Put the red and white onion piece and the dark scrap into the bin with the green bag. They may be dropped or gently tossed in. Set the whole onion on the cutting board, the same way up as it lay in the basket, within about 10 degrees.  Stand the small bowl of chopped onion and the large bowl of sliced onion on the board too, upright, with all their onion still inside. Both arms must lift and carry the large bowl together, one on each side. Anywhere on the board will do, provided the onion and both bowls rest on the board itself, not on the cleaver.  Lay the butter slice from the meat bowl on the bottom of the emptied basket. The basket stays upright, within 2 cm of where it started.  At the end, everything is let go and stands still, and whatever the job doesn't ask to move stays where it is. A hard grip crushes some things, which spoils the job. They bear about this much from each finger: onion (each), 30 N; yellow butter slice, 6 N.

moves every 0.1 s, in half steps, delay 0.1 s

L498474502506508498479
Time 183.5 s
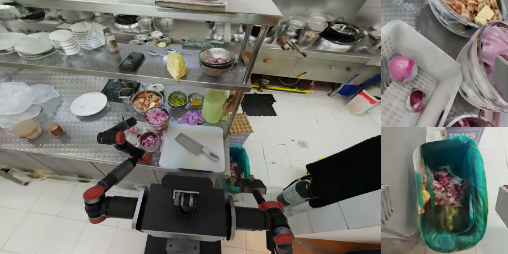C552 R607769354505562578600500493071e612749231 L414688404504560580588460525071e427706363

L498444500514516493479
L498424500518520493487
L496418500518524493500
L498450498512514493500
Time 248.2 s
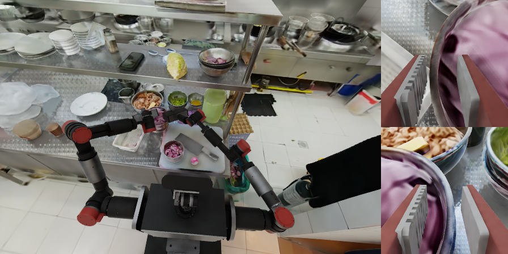C552 R465701442448545573584511553023e560679347 L431699423473576559591499542021e406617331

R500522500 L500516500
R500516500 L500512500
R500510500 L500508500
R500506500500500500477 L500504502500500500479
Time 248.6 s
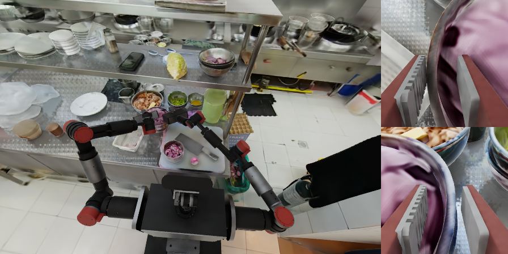C552 R465704443448545573584511553023e561681347 L431701423473576559591499542021e406617332

R500502500500500500477 L500502500500500500479
R500500500500500500487 L500500500500500500489
R500500500500500500494 L500500500500500500495
R500500500500500500494 L500500500500500500495
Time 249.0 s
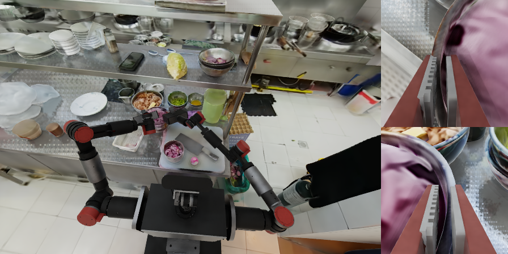C552 R465704443448545573584511553008e562681348 L431702423473576559591500542006e407617332

R500500500500500500494 L500500500500500500495
R510478493 L510478495
R519456487 L519454489500502500495
R547444483502508498494 L539446489500510500495
R569436479502514500494 L558440494500516500495
R581438478502516498494 L566440493500514500495
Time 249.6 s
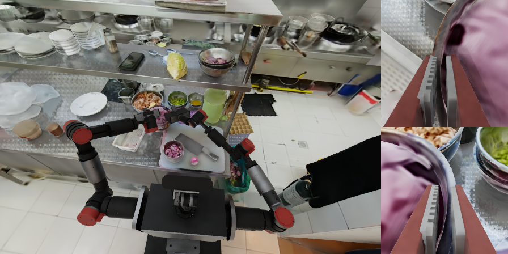C552 R472697439451546574586512549008e568679350 L437694421475577559592500539006e407616330

R581440478502516498494 L568440493500514500495
R579440476502514498494 L570442493500516500495
R579440476502514500494 L570442493500516500495
R579440478502514500494 L570442493500516502495
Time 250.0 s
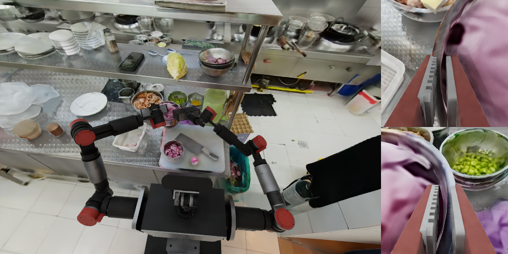C552 R490683433462546580592512538008e582672352 L453680419483577561596500527006e413615329

R579440478502514498494 L570442495500514500495
R577440477500514498494 L568446495500514500495
R575442477500514498494 L568446493500514500495
R561454482502512500494 L554456494502512500495
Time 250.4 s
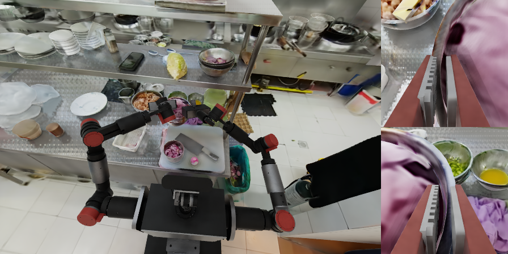C552 R504672428469546583595511529008e590666352 L466670418489577563598500518006e419616328

R547464487502508500494 L542466497502510500495
R524482492 L522484498
R508492499 L504496500
hold
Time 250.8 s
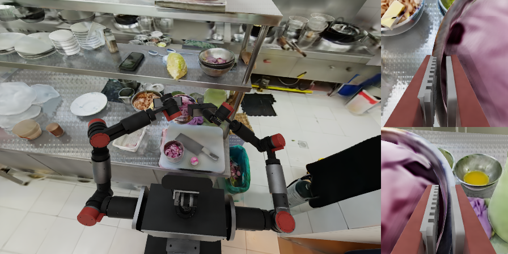C552 R512667426474546585596511524008e594662351 L473664418493577564599499513006e424617328

hold
hold
R510504497500502500494 L510504499
R520510493500504500494 L520510499500504502495
R524512492500506500494 L522512498500506502495
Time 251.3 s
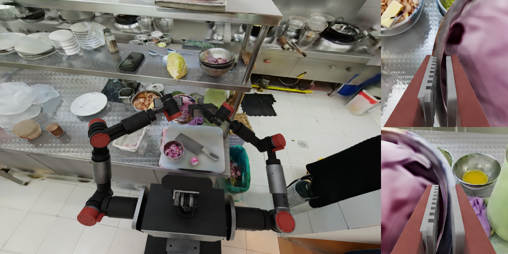C552 R514668425475546585597511523008e596662351 L475665417493577564599499511006e424617329

R516508495 L514508499
R516508495 L514510499500504500495
R522512492500504500494 L518512497
R526514492 L520514497498504500495
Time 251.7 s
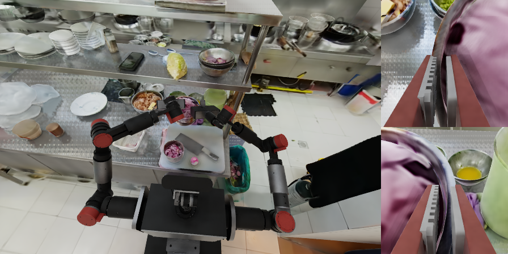C552 R517669424477546586597511521008e598663351 L478667417495576564600500509006e426618329

R524514492500504500494 L522514498500504500495
R524514492500506500494 L522516498500506500495
R522514492 L520514499
R522514492502504500494 L520514499500504500495
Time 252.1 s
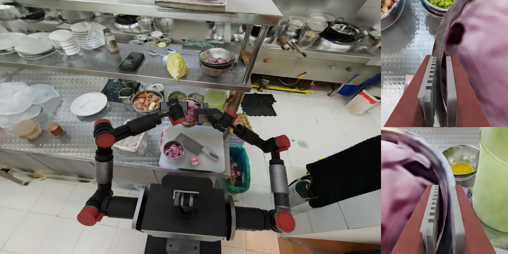C552 R522672422480546586598511517008e602664351 L483670417497577564600500505006e428619330

R524514492 L520514497
R520514495500504498494 L518514497500504500495
R520514495 L518514499
R522516492500504500494 L520516499500504500495
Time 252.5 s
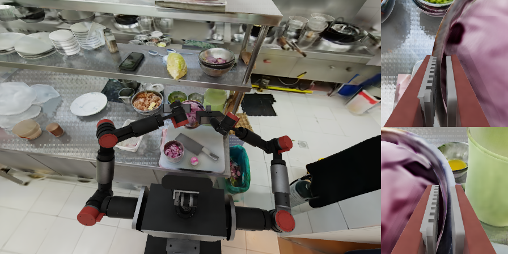C552 R526675421482546587598511515008e605666351 L487673416499577564600500503006e430620330

R520514495 L516514499
R518514495500504500494 L514514499500504502495
R522516492 L518516499
R516512495500504498494 L514512497500504500495
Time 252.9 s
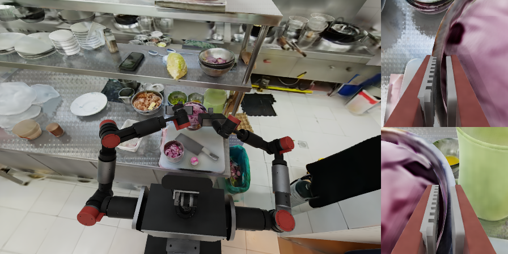C552 R530678419484546587599511512008e608667351 L491676416500577564600500500006e431621331

R516512495 L514514499
R518516493500504500494 L518518499500504500495
R516512495 L514512499
R514514495 L512512499500504500495
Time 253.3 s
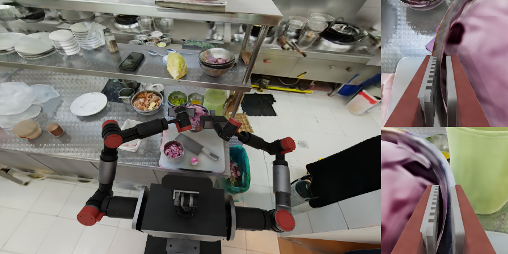C552 R533681418487546588599511509008e610668351 L494679415502577564600500498006e433622331

R518518495500504500494 L516518497
R514512497 L512514497
R512512497 L512512499500502500495
R516518495500502500494 L514518499500504500495
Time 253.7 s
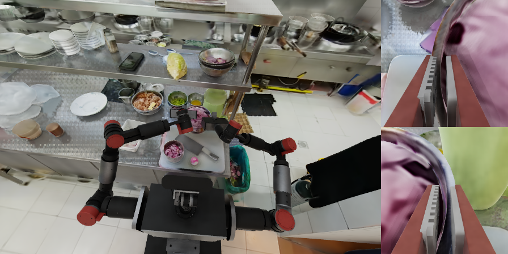C552 R536684417488546588599511508008e612670351 L497682415503577564600500496006e434623331

R518522493500504500494 L516522499
R518520495 L516520499500504502495
R516520495500504500494 L514520499
R514520495 L512522499500504500495
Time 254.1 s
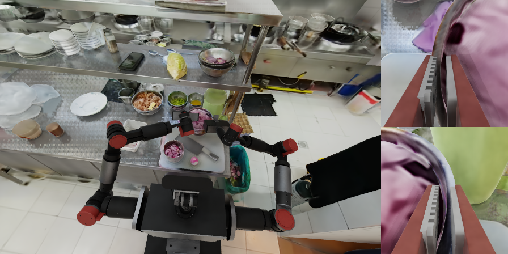C552 R540689415490546588599511505008e615672350 L501687414504577564600500493006e436624332

R512522495 L512522499
R512522497502502500494 L512522499
R508520497 L506522498
R502520500 L502520498
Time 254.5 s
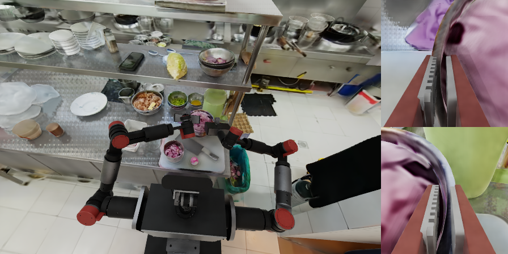C552 R542693414491546588599511504008e617674350 L503691414505577564600500492006e438625333

R502520500 L500520500
R502520500 L500522500
R500520500 L500520500
R500516500 L500516500
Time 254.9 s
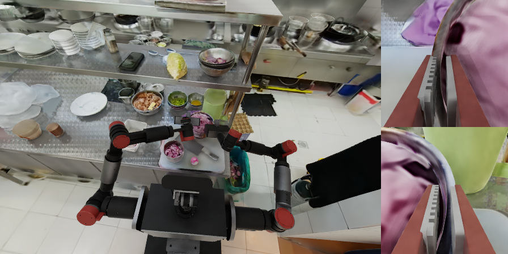C552 R542697414492546589599511504008e617677350 L503695414505577564600500492006e438626333

R500512500 L500512500
R500510500 L500508500
R500506500498500498516 L500504500500500500515
R500502500498500498516 L500502500500502500515
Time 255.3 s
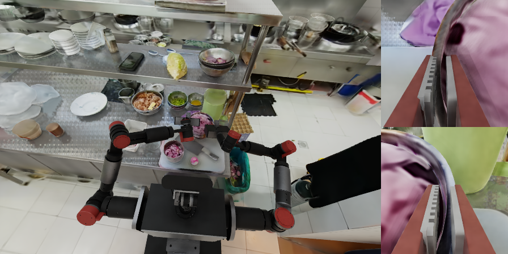C552 R542698415492545589599511504012e617678350 L503696415506576565600500491010e438626333

R500500500500500500511 L500502500500500498510
hold
hold
hold
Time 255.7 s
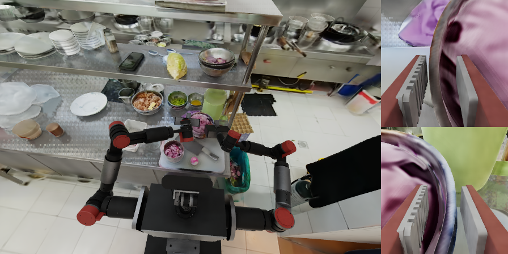C552 R543699415492545589599511503022e617677350 L503696414507576565600500490020e438625333

R500478500 L500478500
R500456500 L500456500
R500428496500500500528 L496430504500500500526
R501412490500500500528 L492412507498500500526
R500416470500500502519 L475418516500498500517
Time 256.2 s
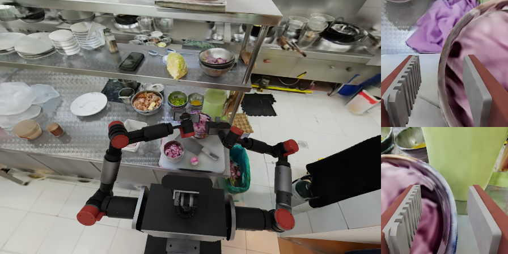C552 R543688414492546589599510504037e616672350 L502686415506576564600501490035e437625333

R501428454500500502507 L462432525500498500505
R500460470 L475462518
R499488492 L492490507
hold
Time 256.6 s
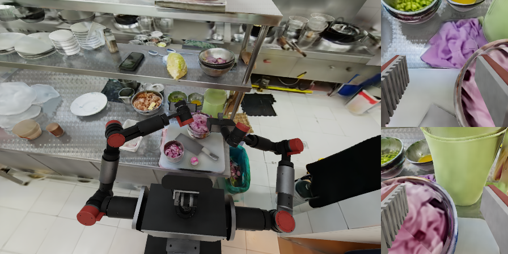C552 R543676408491545589599511504050e615664349 L497673419506576565600500492046e434624333

hold
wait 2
L491500513500502498500e486498505
L461500549502508498500e459498519
L420504592506514498500e424500533
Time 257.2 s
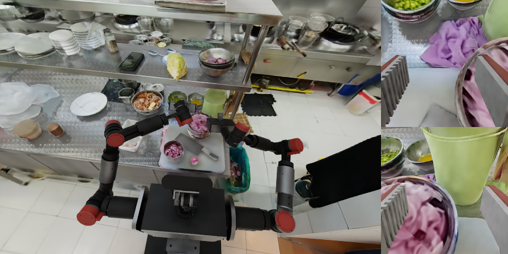C552 R543676408491545589599511504050e615664349 L495673421507576565599500489046e431624334

L380518621508516495500e395506543
L347538631508518495500e377516545
L326562622506518498500e369528541
L325582601506516498500e370538535
